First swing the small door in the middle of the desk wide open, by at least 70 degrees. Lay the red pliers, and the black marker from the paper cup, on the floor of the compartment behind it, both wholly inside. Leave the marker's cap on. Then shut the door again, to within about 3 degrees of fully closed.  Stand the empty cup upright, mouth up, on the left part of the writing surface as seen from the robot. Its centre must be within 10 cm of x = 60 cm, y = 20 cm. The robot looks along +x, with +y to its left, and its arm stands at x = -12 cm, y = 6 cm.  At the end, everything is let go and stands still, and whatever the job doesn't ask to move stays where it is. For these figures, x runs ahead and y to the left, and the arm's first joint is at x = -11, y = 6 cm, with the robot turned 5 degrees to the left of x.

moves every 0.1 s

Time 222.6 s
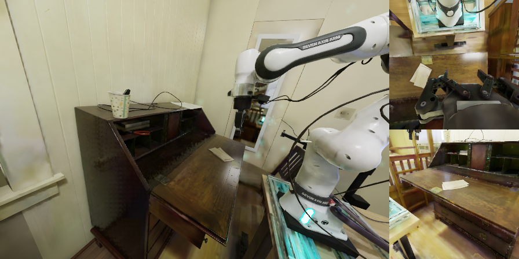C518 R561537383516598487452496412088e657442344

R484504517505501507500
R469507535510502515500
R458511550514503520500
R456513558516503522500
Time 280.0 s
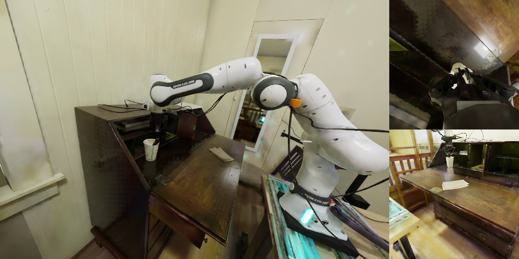C518 R459574410505600501526500403018e567483368

R508457502
R511442501
R514427500499500500490
R516418499
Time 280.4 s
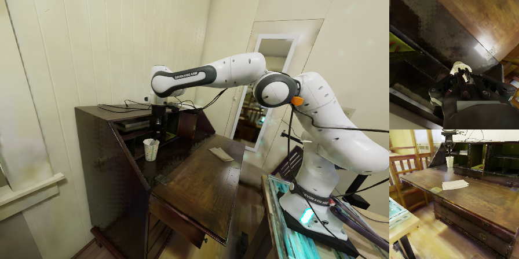C518 R459565411505600502525500403018e568481368

R518415500500500501490
R519415500500501502490
R523442505501509507490
R526468510503518511490
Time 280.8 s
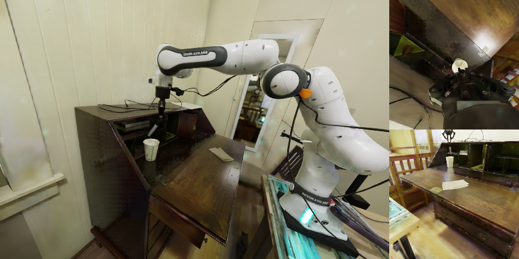C518 R461541413499600502519502402018e574472368

R531492513503524515490
R536506511503526516490
R541511506503526517490
R543510501503526518490
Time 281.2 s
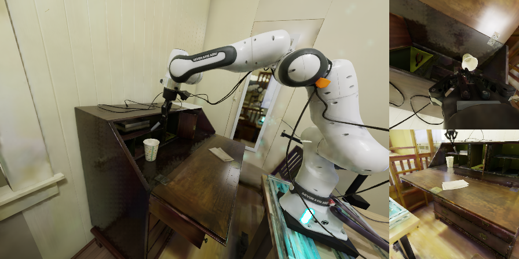C518 R463543421485599508495507400018e582463366

R544508499503526519490
R545507499503526519490
R545506499503526519490
R544506499503526519490
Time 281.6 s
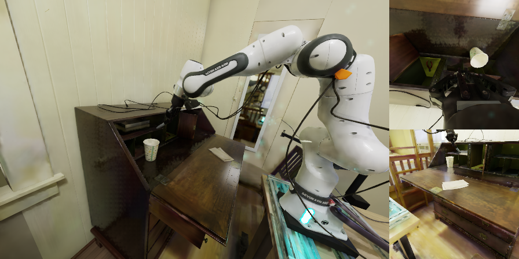C518 R470547428469593521460507409018e592454363

R544513506504523520490
R545519513505520521490
R545528522505511520490
R544534528506503517490
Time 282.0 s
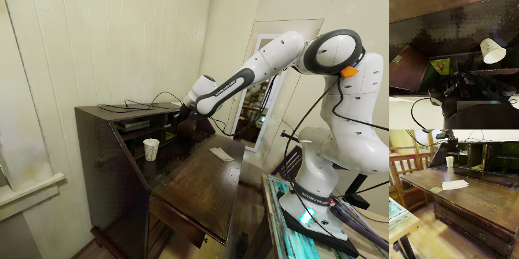C518 R480555437456583535441502420018e595452363

R538532528506498514490
R531529529506494512490
R527529532507492511490
R525529536509490512490
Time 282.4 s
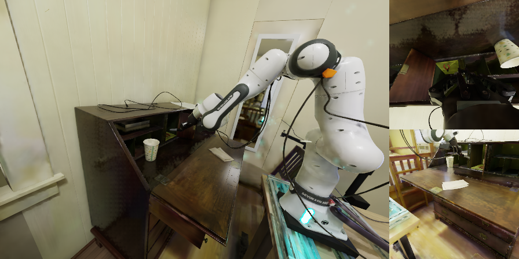C518 R489566450446575538441499419018e595456376

R522529537509485512490
R518530535509482512490
R510525528507478511490
R500518523506476511490
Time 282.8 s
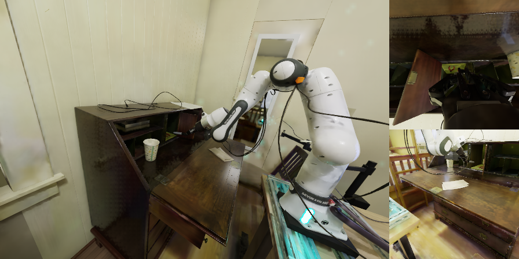C518 R497578462436568535452501412018e599464397

R491505512504482509490
R487495503503489507490
R483488493502493505490
R481485483502493503490
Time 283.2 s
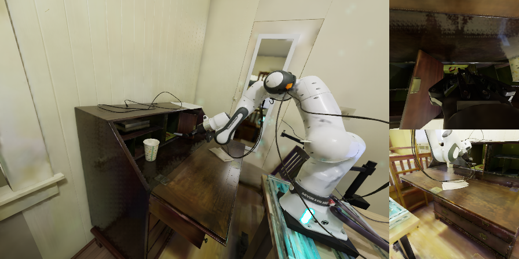C518 R498583469429564529462499408018e606474411

R485484482502494503490
R491486486502495502490
R497489490502497501490
R501492494
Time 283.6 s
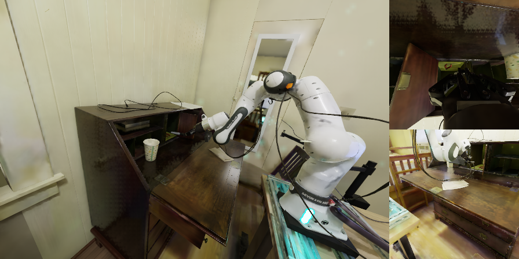C518 R494580465426562527466499406018e605474411

R503494497
R504496497
R504498497
R505500497
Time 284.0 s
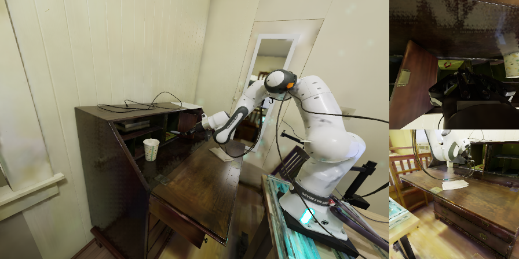C518 R494579465426561527466500406018e606473411

R505501497
R504501499
R503501500
R502501502
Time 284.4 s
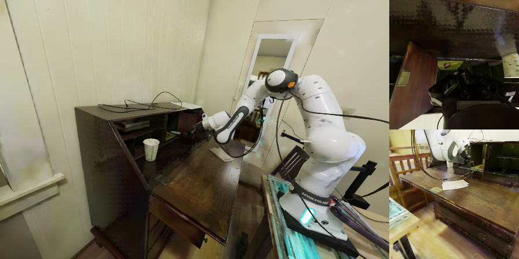C518 R495579464426562527466500406018e606472410

R501501502
hold
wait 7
R485505508
R471510515500500501490
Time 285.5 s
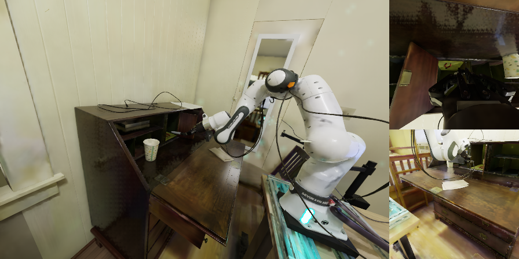C518 R495579465426562527466501406018e605473410

R457515521500500502490
R448521526
R443525528500500503490
R441527530500500503490
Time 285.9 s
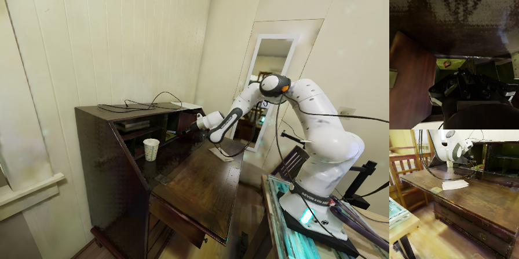C518 R485581469426561527466501406018e602478413

R442528532501500503490
R442528533501500503490
R446526533501500503490
R449525532501500503490
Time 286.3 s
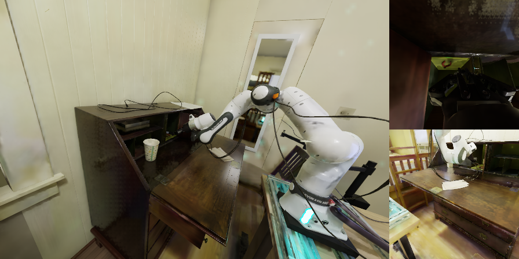C518 R469586475424559527466499406018e596493417

R456523530
R461522529
R467521526
R471520524
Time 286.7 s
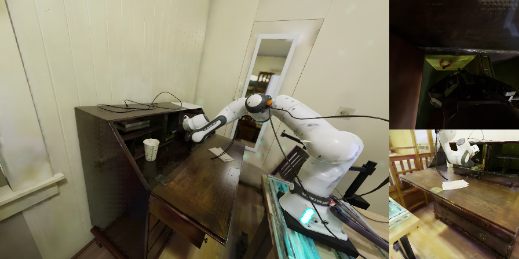C518 R459590480423558527466498406018e593506419

R478520521
R484520519
R490517516
R495514514
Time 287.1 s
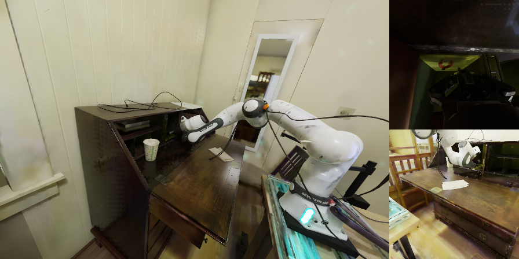C518 R454592482423558527466498406018e591513419

R498512512502500499514
R499510510502500499509
R499510508502499498509
R499510508
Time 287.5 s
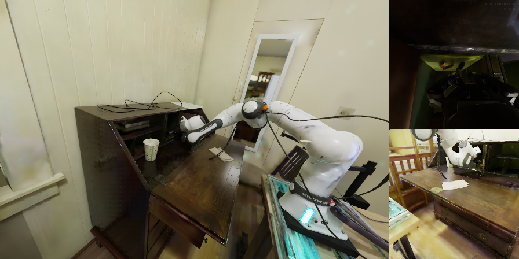C518 R454593483423558527466499406027e590515419

R500509507
R500506506
R501503504
R501500502
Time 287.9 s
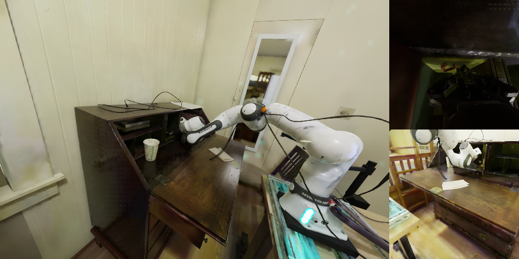C518 R454596485423558528467501406026e590518419

hold
R501498499
R501499499
hold
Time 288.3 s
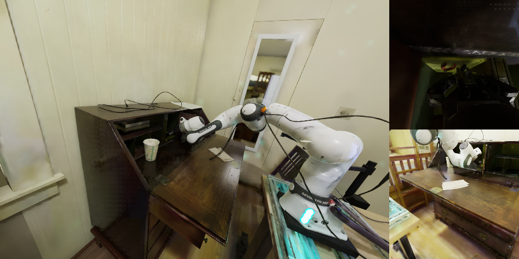C518 R454595485423558528467501406026e590519419

R502500499
hold
R501500499
R501500498
R501500498
R501500498
R501500498
R501500498
R501500498
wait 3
R501498500
R501498500
hold
hold
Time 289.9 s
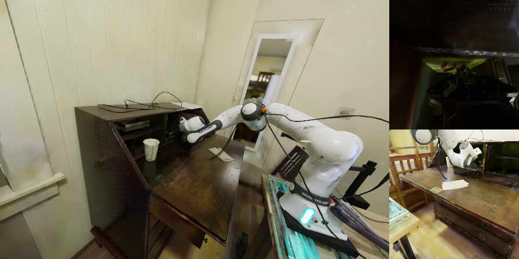C518 R454595485423558527467501406026e591518419

hold
hold
R507494496
R513488493
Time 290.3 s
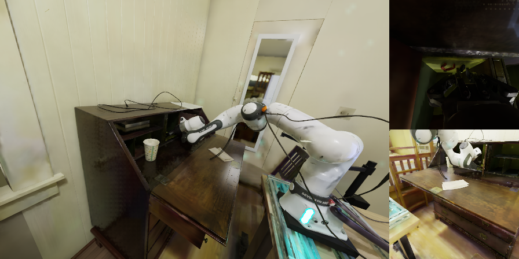C518 R454595484423558527467501405026e591516419

R525482488500501500500
R535478485499503500500
R545476481498504499500
R552475477497505498500
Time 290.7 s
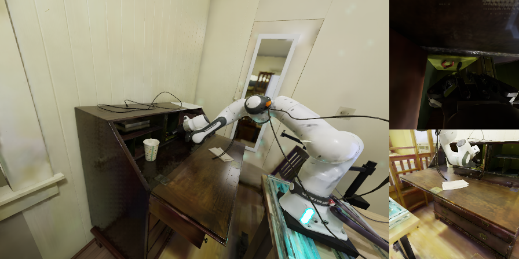C518 R462590481423558527468502405026e594504419

R555473475497506497500
R557472472497506497500
R556470473497507497540
R555468474497509497540
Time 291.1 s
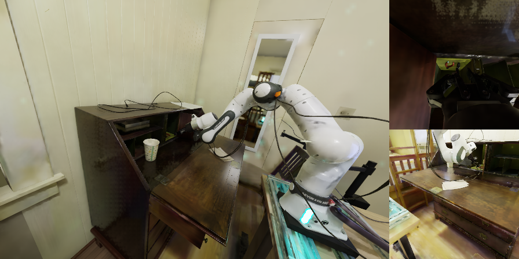C518 R476585476426561529465502406030e597488416

R554466478497512497540
R553465481497515497540
R551462484497518497540
R549461486497520498531
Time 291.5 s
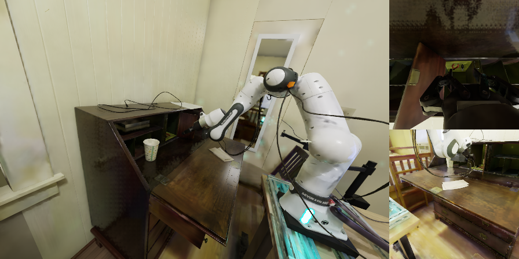C518 R495578472435566537452501413070e600469403

R548459488497520498523
R547459488497520499514
R531468490498515500505
R514479491499509500500
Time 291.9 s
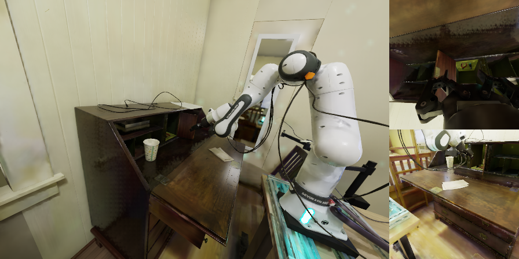C518 R509570471444568546437501422088e602458390

R500487493499504500500
R492493497
R489494500
R487494501
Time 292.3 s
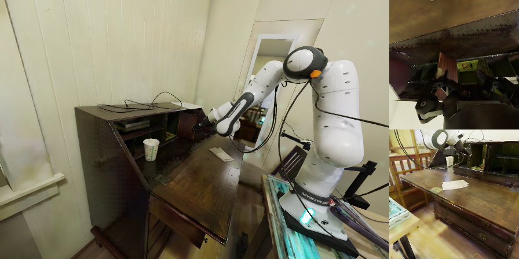C518 R512568469446569548435501424088e603455387

R486493501
R488494502
R491495503
R496498504
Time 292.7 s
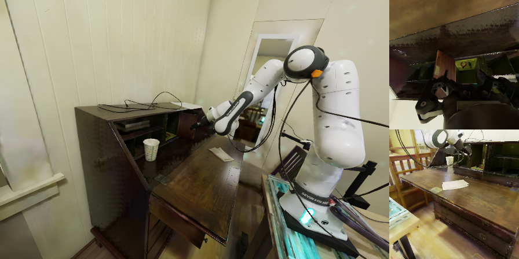C518 R509566468445569548435500424088e602455386

R499500503
R500502502
R500503501
R500503500
R500503500
R500503500
R500503500
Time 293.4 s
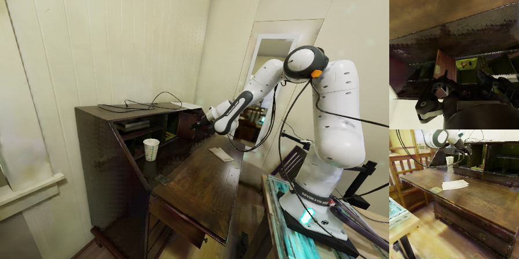C518 R509566469445569548434500424088e602455386

R499502500
hold
hold
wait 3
R504498522501503501500
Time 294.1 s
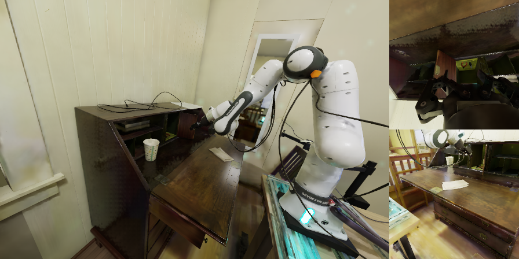C518 R509567469446569548434500424088e602455386

R510497543501507501500
R515497563501511501500
R518499573501513501500
R511500572501511501500
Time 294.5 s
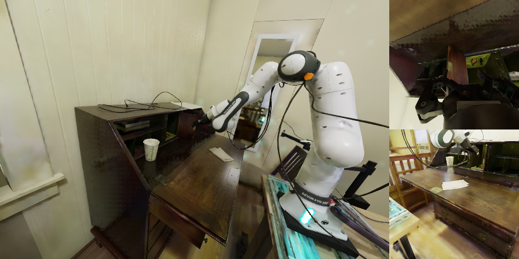C518 R513565483449567553428501430088e601457389

R504502568501509502500
R491503558501506502500
R482504551501504503500
R470504531501502503500
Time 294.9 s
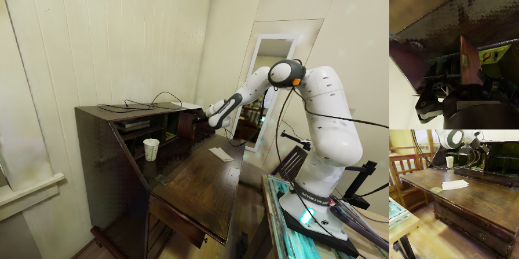C518 R513564502452565559424502435088e598464397

R463504515502501504500
R464504498501500504500
R467503487501499503500
R480501481
